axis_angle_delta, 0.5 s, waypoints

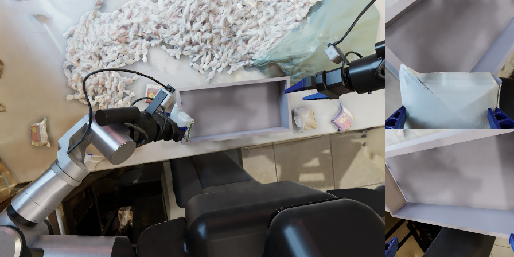R 280 -240 211, -9 54 -83, -31 -81 -49, 103. L 249 139 168, 0 -61 -79, -59 -64 49, 75. Camera 314 152 914, -13 -8 -99, -14 -99 9

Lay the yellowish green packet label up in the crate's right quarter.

right position: 0.1 8.1 0.0; rotation: 0.87 0.29 -0.40 32.1
left position: 2.8 -8.5 3.0; rotation: -0.98 -0.07 -0.20 32.9; gripper: 3.5
